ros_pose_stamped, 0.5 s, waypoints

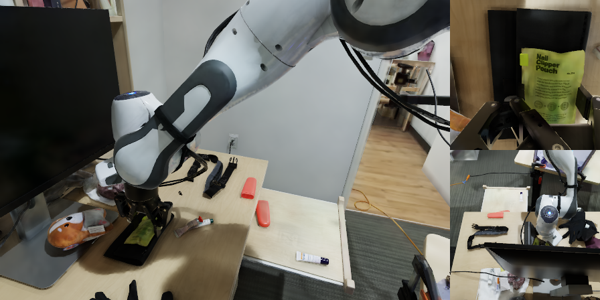R 700 54 28, 0 -1 -100, -94 -33 1, 56. Camera 266 379 526, 49 -74 -46, -82 -57 5
pose: {position: {x: 0.6999, y: 0.0541, z: 0.0277}, orientation: {x: 0.816, y: -0.578, z: 0.001, w: 0.004}}
gripper: {position: 0.0558}

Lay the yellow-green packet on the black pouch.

pose: {position: {x: 0.7001, y: 0.0540, z: 0.0296}, orientation: {x: 0.816, y: -0.578, z: 0.001, w: 0.003}}
gripper: {position: 0.0216}
